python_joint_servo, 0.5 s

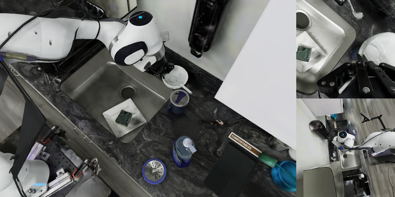R joints 17 27 -33 -102 12 137 119, 681 -178 196, 19 -14 -97, 61 -76 23, 6. Camera 261 -477 955, 34 32 -88, 65 -76 -2
arm.servo_j([0.289, 0.463, -0.584, -1.785, 0.211, 2.383, 2.078])
arm.gripper.move(0.006)

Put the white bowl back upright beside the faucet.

arm.servo_j([0.133, 0.714, -0.479, -1.445, 0.310, 2.297, 1.945])
arm.gripper.move(0.000)
